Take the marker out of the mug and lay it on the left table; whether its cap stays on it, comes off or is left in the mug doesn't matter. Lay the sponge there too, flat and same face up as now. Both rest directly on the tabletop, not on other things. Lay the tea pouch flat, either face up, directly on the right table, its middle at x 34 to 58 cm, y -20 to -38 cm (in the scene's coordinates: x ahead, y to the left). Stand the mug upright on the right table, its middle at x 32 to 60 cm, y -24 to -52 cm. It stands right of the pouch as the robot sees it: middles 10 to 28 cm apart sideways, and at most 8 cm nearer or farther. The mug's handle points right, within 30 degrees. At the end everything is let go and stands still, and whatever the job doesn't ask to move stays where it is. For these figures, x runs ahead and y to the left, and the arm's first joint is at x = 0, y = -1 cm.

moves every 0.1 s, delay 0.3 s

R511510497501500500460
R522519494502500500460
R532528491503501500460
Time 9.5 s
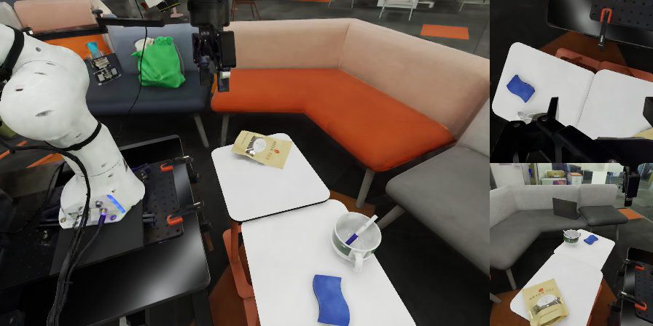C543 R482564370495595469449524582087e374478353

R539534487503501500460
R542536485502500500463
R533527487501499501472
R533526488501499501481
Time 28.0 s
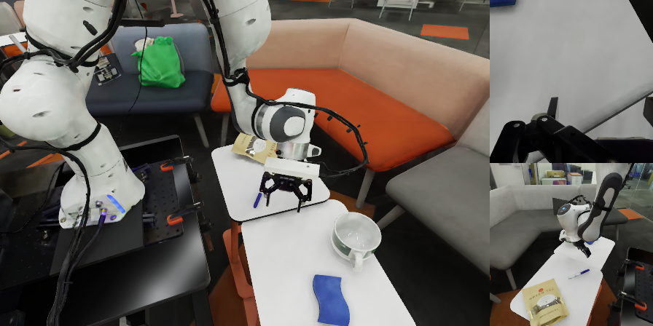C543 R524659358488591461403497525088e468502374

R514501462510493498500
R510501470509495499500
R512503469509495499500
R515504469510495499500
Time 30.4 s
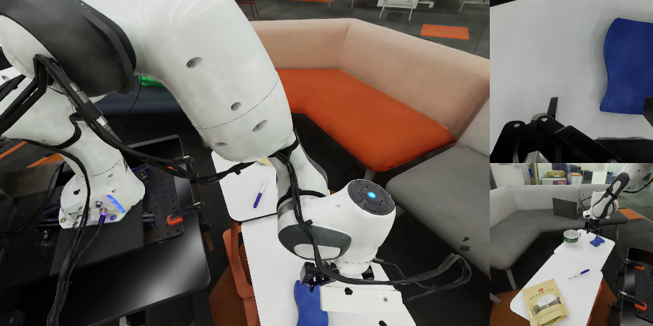C543 R546664306500600496400501508088e467515325

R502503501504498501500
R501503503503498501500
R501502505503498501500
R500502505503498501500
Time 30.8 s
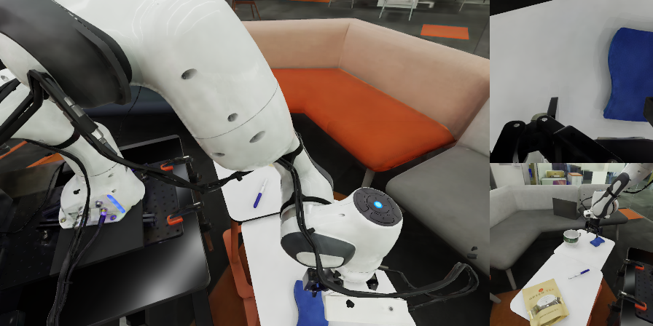C543 R546665303501600498400501507088e467516324

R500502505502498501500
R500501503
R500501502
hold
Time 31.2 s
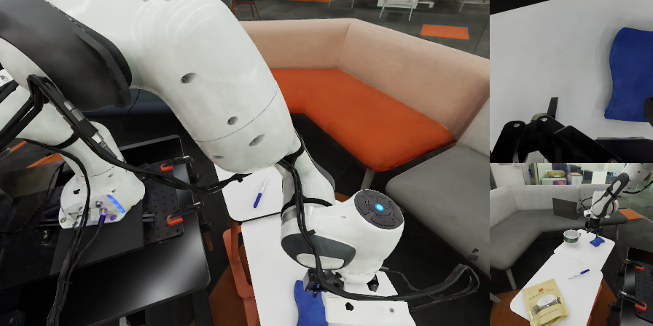C543 R547665304500600500400500506088e467517323

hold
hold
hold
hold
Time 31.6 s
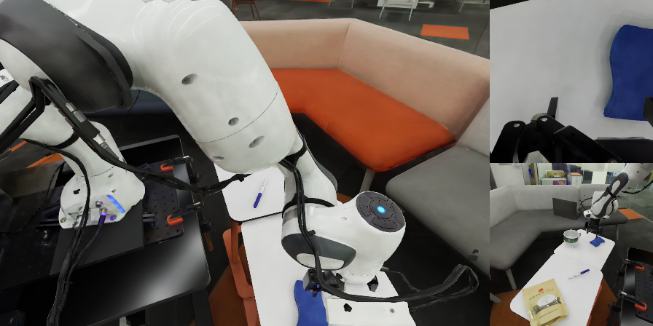C543 R547665305500600500400500505088e467517323

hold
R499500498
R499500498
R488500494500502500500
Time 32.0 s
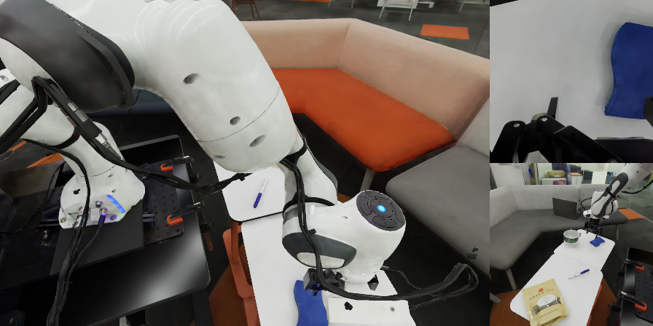C543 R547665305500600500400500505088e467517323

R480500492
R474500491
R476498494
R478495496500501499500
R480492497
R481490498
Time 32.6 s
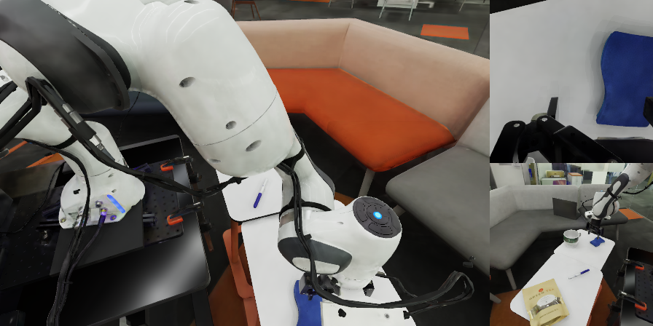C543 R542667302498600500400498507088e467517323

R482490498500501497500
R483490498
R483491498
R484491498
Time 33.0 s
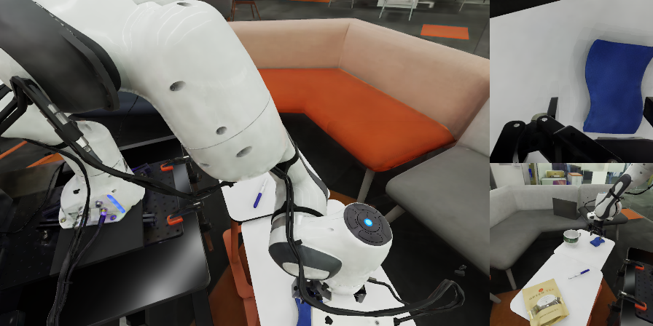C543 R538668301498600501400497508088e466516321

R485491499
R488491500
R491491501
R493491502
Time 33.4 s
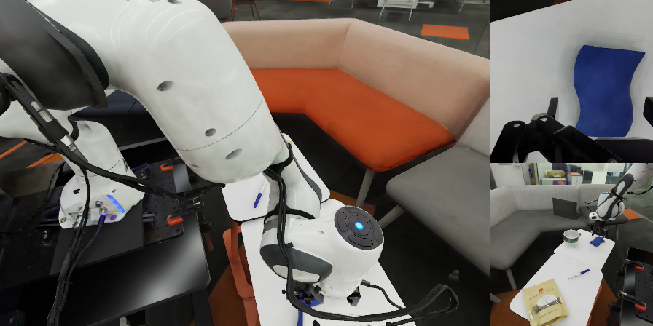C543 R535668300498600501400498510088e464515321

R494491502
R494491502
R494491502
R494492501
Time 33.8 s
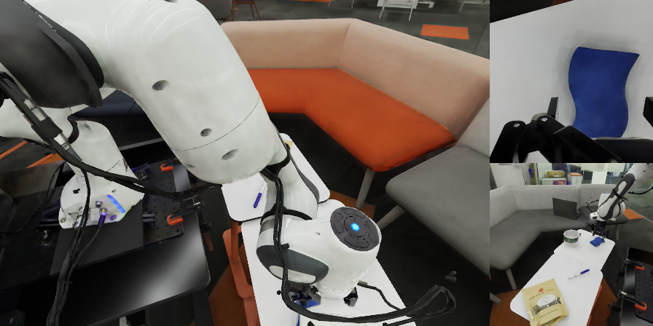C543 R535667300498600501400498510088e464514321

R495494501
R497496501
hold
hold
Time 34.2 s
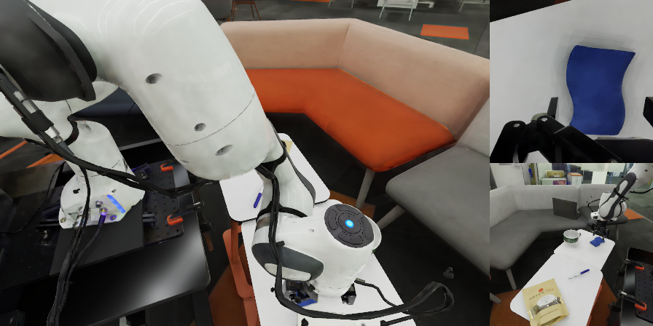C543 R533665300500600501400500509088e463512321

R502502501
R502502500
R502502500
R502503499
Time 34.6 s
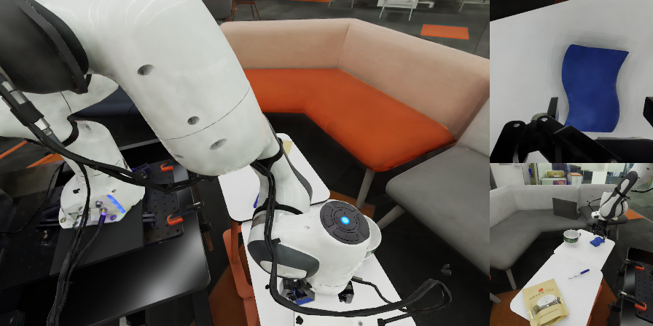C543 R533665301500600500400500509088e462511321

R502503499
R502503499
R502503500
R502503500
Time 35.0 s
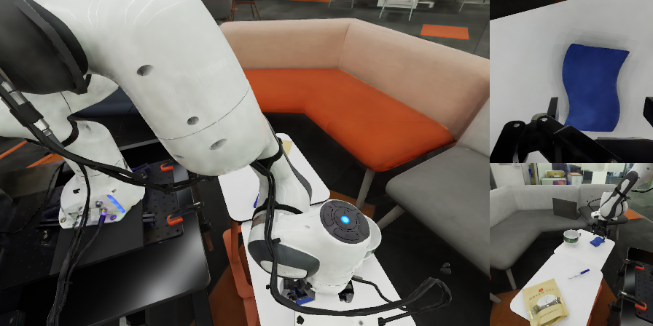C543 R533665301500600500400500508088e462512321

R503514500
R504525500500499501500
R504530500
R505531499
R505525497
R505519496
R505511495
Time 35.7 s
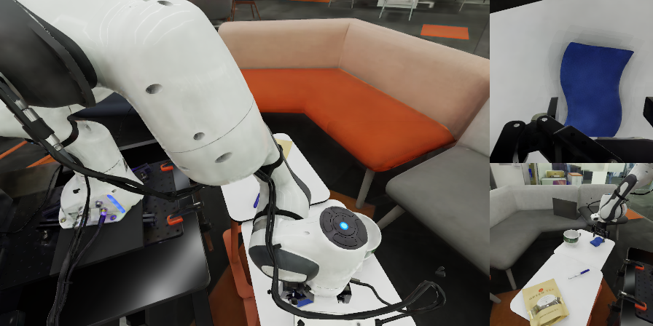C543 R532670302499600502400499507088e463515320

R505506495
R504503495497500500460
R504501495497500500460
R503501496497500500460
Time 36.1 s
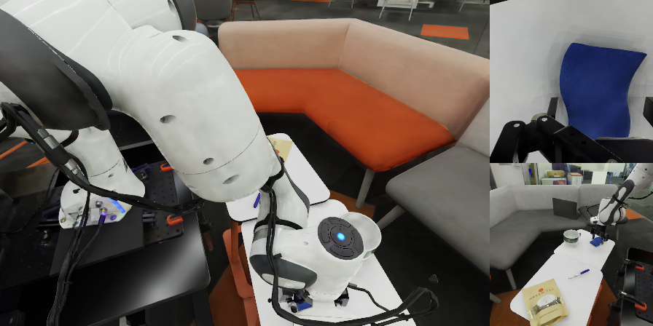C543 R533675302500600503400499507088e465519318

R502501496498500500460
R502501497498501500460
R501501498499501500460
R501501499499501500460
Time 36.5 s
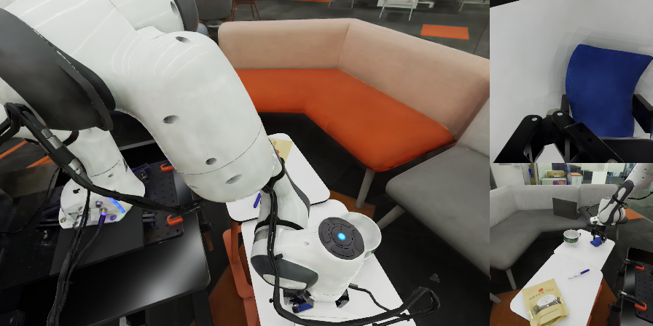C543 R533675301500600501400500506058e466519319

R500501499500501500460
hold
hold
hold
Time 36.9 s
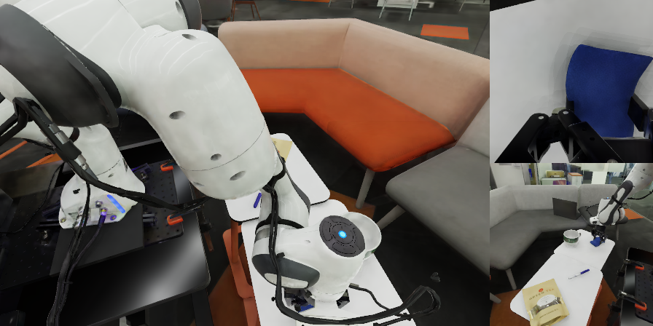C543 R534675301500600500400500507058e466519320

hold
R500498500
R500495500
R500490500
R499484500
R499475501
R498466502
R496459503
R492455506
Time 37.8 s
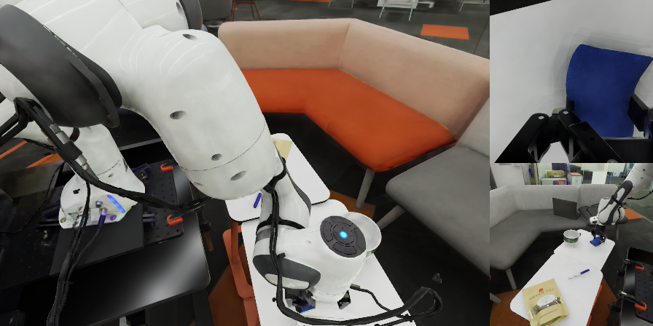C543 R535674300501600499400501508058e466518320

R489463507
R487472508502499503490
R486482509502499503490
R486488510502499503490
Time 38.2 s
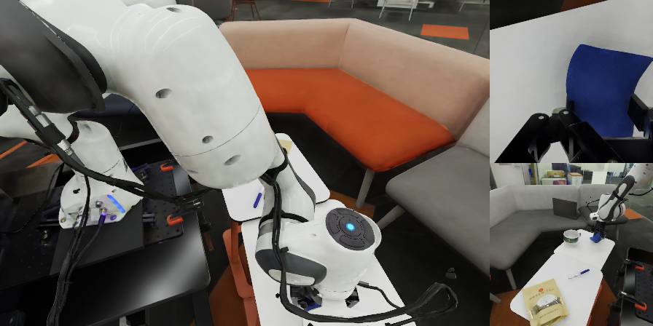C543 R537666298502600498400502508058e464515320

R487490509502500503490
R488490508502500502490
R491489507
R493491504
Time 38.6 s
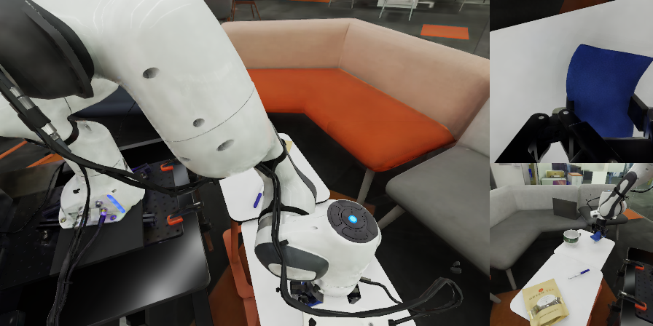C543 R536664299501600499400501507058e462511321

R496494502
R498498501
hold
R501503500
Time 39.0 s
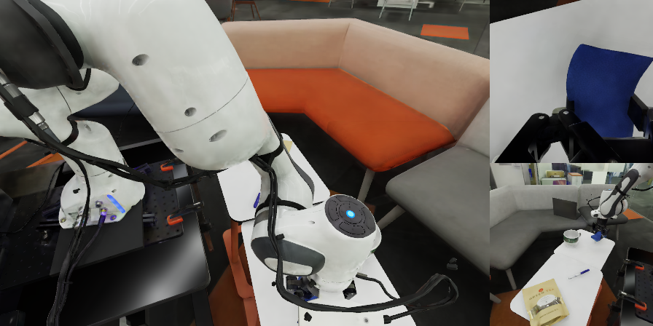C543 R534661301500600500400500508058e461510322

R502503499
R503503499
R503503499
R503503499
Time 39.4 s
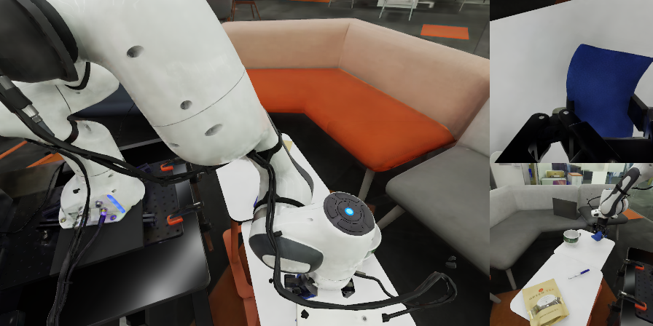C543 R533661301500600500400500508058e460509322

R503503499
R503503499
R503503499
R503503514500505500490
R504503529500510500490
R505502531500511500490
R504501540499513500490
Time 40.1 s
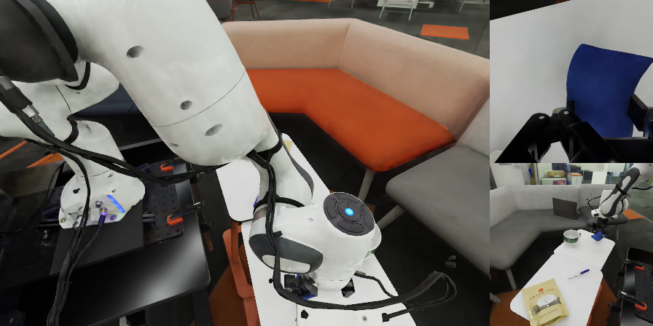C543 R533661301500600500400500508058e461509323

R503500543499516499490
R500499546498518499490
R498497536498516499490
R497495536497516500490
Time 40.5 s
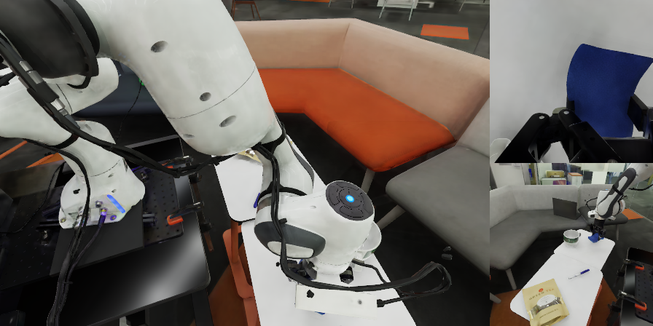C543 R535662312499600502402499517057e463509326

R497493536497517500490
R497491540497519499490
R497491534497516499490
R496491536497516499490
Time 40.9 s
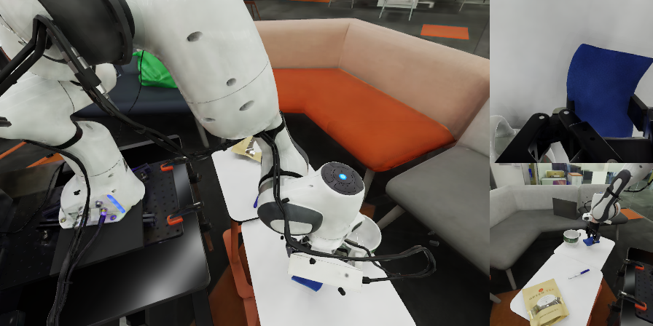C543 R537664325499600502405498531057e467508333

R496491537497517499490
R497491541498519499490
R497491533498516499490
R497490535498516499490
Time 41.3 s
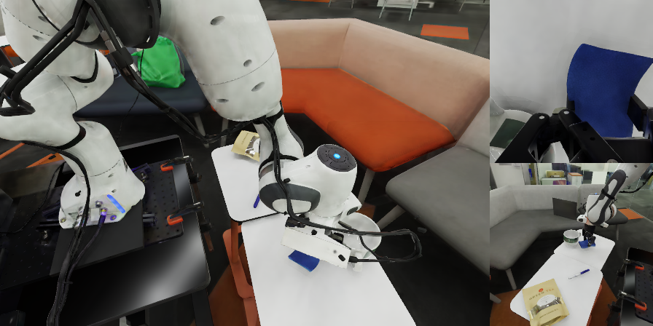C543 R537664339499600502411498546057e470507341

R497491535497517499490
R497491540497519499490
R497491533497516499490
R497491535498516499490
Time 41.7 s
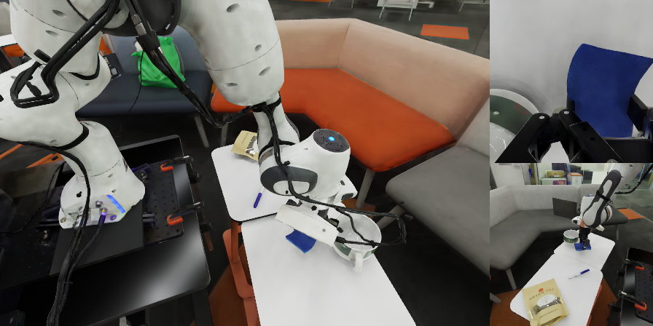C543 R538664351499600502418498558057e471507348

R498491536498518499490
R498492539498519499490
R498492531497516498490
R499492534497516498490
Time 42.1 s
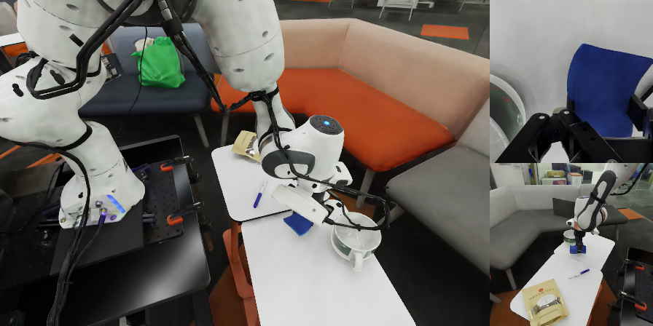C543 R539664362498600502426497567057e472507355

R500492535498518498490
R501492540498519499490
R502492532498516499490
R503493533498517499490
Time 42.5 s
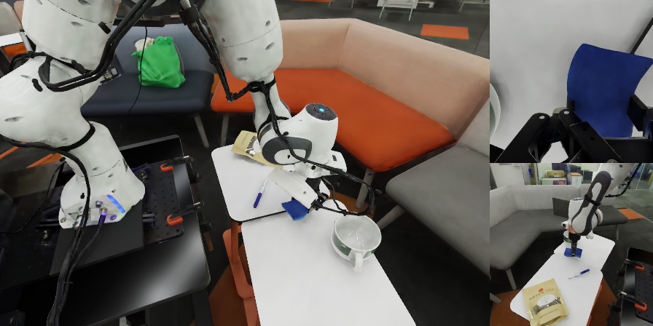C543 R539664374498600502436498577057e473506363

R504495535498520499490
R504496535498520499490
R504498539497521500490
R503501538497521500490
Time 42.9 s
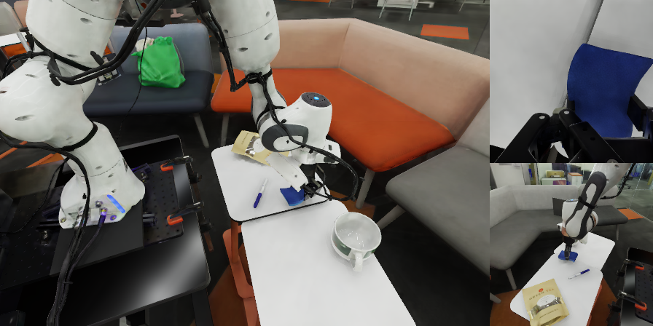C543 R539663387499600502451498587057e472506372

R503503532497519500490
R504510524498514500490
R504514515498509501490
R504517509498507501490
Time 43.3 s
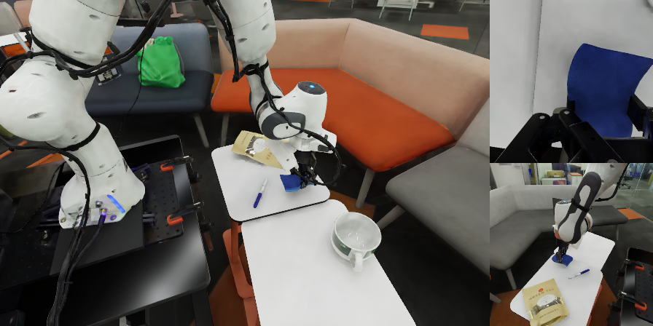C543 R540663400500600502466498594057e472508379

R505516505498506501490
R505513505498505500490
R504511503498504500490
R504510502498503500490
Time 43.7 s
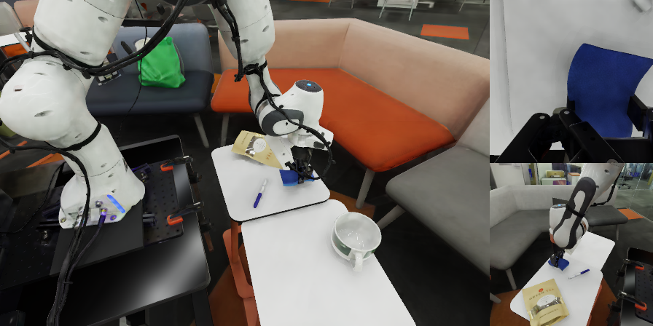C543 R540667403500600502470498595057e473510383

R504510501498503499490
R504511500498503499490
R504510500498503499490
R504507500498504499528
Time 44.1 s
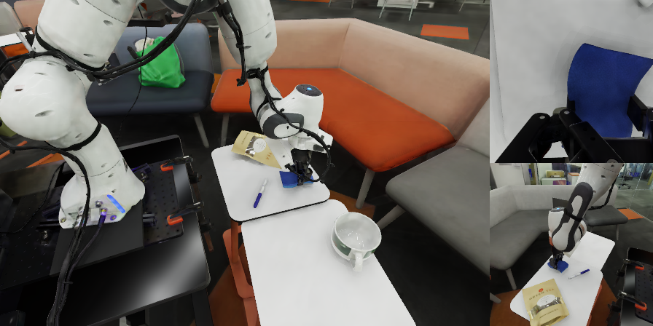C543 R540669404499600502470498595057e474513383

R505505500498504498528
R505502499498503498528
R505501499498503498520
R505501499498503498512
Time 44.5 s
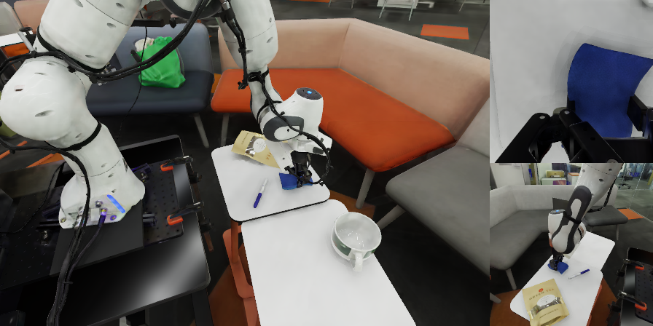C543 R540671404498600502470498595068e475514384

R505501499498503498500
R504501500499502498500
R502501500
hold
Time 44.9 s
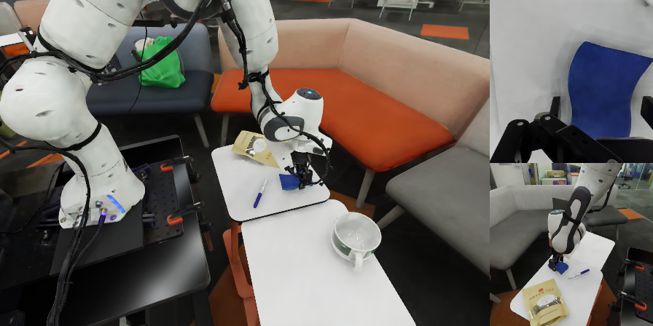C543 R540671404499600501471499596084e475515384

hold
hold
hold
hold
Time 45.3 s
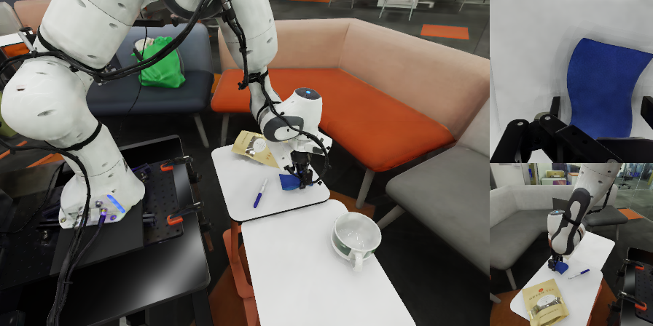C543 R541672404500600500473500596084e475515385

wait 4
R500484500
R500468500
R504452491
R506439480
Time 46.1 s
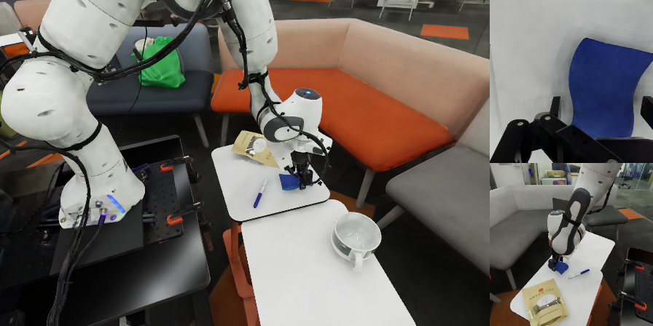C543 R541672404500600500472500596084e474514385

R507445466499501503460
R507457457499501503460
R508470453500500503460
R508482453500499504466
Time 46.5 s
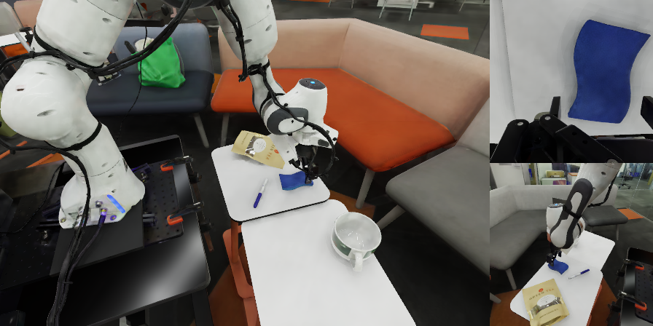C543 R547659400503600500474500597077e472509381

R509488454500498504476
R512489457500498503485
R516489458501498503493
R518489459501497503500
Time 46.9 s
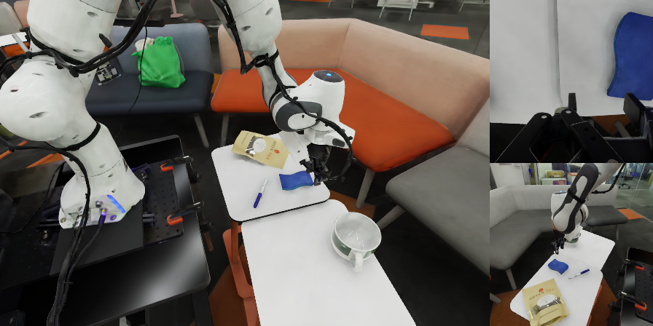C543 R551654387502600500477501597045e471505376

R519490459501497503500
R520492460501497503500
R518495464501497503500
R517498469501497503500
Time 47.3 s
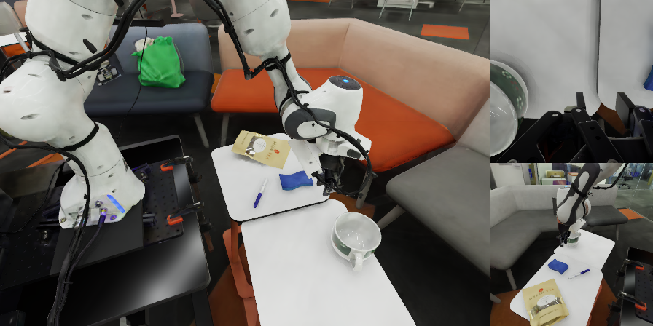C543 R557651372502600499478501597038e472505369

R514500475501497503500
R510501484501497502500
R508501488501497502500
R507500490501497502500
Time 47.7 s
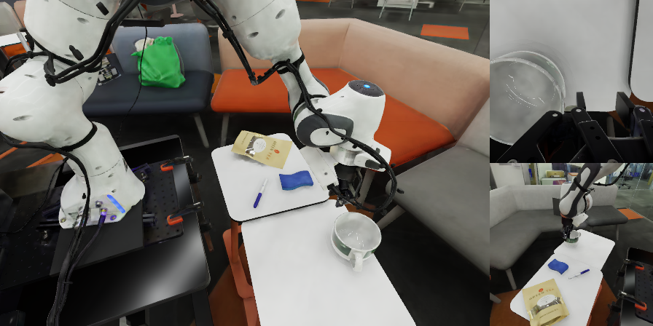C543 R562649361502600499478501598038e473506364

R506499491501497503500
R505499491501497503500
R505499491501497503500
R504500491501497503500
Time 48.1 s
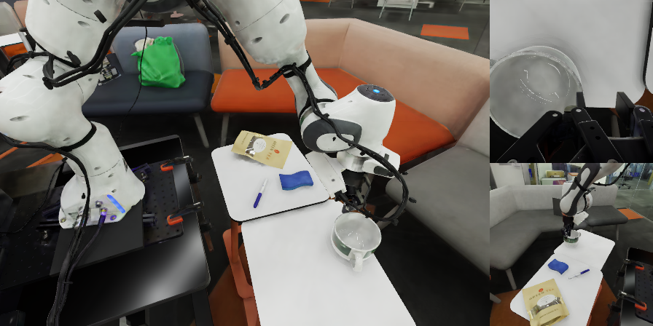C543 R564649358502600499478502598038e474508363

R504500491501497502500
R503500493502497502500
R502500495502497502500
R501500498502497503500
